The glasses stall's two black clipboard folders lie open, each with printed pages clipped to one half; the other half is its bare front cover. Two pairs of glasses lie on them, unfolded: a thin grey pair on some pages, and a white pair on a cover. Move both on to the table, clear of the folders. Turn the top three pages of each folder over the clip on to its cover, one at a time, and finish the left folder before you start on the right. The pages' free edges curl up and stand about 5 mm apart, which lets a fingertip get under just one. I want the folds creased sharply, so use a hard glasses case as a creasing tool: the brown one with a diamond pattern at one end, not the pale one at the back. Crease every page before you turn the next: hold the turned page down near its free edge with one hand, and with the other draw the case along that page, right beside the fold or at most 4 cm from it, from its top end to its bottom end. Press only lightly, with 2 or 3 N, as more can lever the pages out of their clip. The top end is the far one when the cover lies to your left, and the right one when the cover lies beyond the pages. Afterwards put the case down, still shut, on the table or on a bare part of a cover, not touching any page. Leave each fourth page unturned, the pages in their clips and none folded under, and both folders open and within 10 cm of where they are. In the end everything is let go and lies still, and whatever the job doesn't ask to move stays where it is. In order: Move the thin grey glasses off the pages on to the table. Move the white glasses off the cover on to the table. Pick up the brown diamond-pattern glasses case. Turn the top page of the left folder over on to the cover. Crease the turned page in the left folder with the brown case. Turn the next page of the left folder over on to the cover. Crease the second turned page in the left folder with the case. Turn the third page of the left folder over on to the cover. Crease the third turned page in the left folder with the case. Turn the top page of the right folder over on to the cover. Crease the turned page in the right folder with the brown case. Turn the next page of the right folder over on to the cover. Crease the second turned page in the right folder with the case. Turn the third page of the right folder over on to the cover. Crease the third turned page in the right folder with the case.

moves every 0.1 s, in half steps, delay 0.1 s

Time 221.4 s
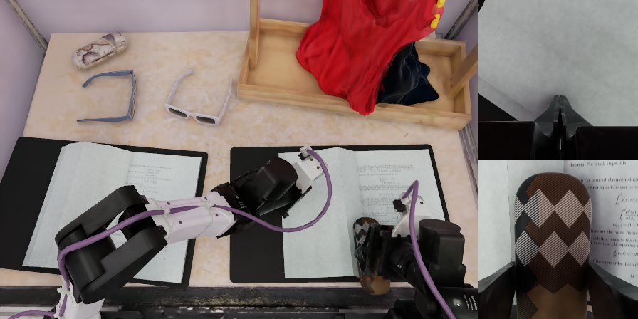C566 R560701287482578560598522500061 L526707322567560543554500416000

R498504494 L479538483491500514500
R498506494494500502490 L479538483491500514500
R498508492494500502490 L479538483491500514500
R498508492494498502490 L479538483491500514500
R496508492494498502490 L479536483491500514500
R496506494494498502490 L479536483491500514500
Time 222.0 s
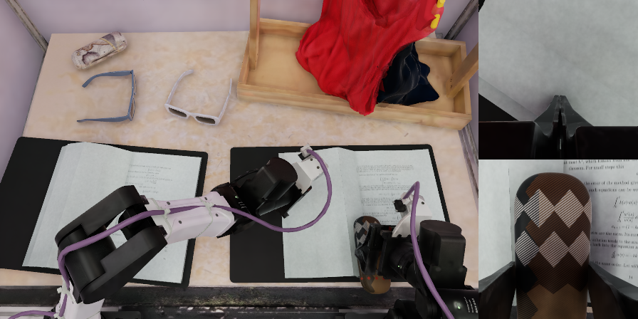C566 R560700287483578561598522500061 L526707322567560543554500416000

R496506494 L479536483491500514500
R496504496 L479536483491500514500
R496502496 L479536483491500514500
R496502496 L479536483491500514500
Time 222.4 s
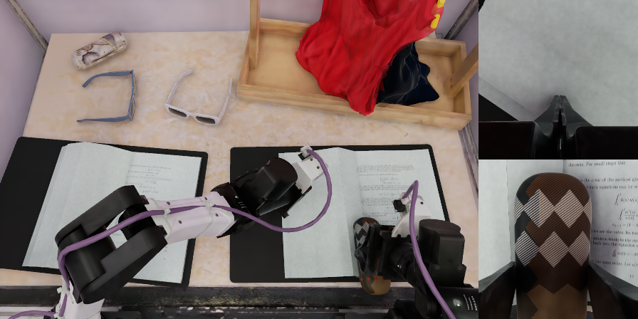C566 R560701287483579559598522499061 L526707322567560543554500416000

R500468498 L475500481491500514500
R504434500 L473464479491500514500
R504402502 L469430476491500514500
R507378510 L471394478493500510500
R497378514 L473360489498498502500
R496418504 L496358504507498490500
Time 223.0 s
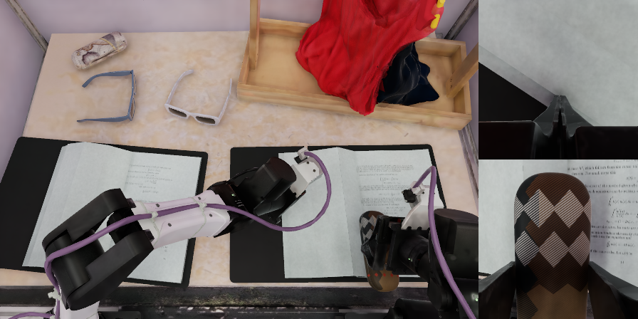C566 R561688288482579558597523499061 L519706318559571538554500416000

R490422503500498498490 L497338512511494483500
R465454514498500496490 L479364515511488481500
R444464531500504492490 L451388517511482483500
R431480546503508490490 L433404522513476483500
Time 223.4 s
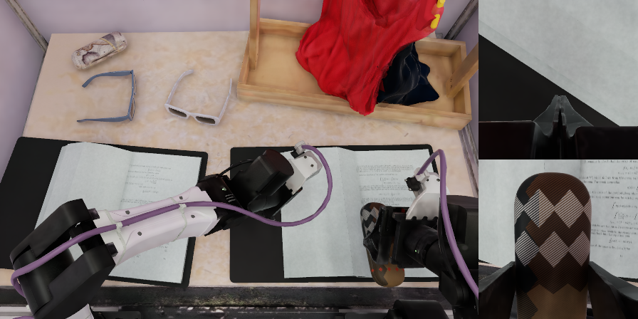C566 R556680288479581555597522505061 L515695316558572537554500416000

R439486563509520490490 L415426526511472485500
R442478581517528491490 L414436530511468487500
R437472591524530495490 L416436532511468485500
R454462578528526499490 L446436531513474485500
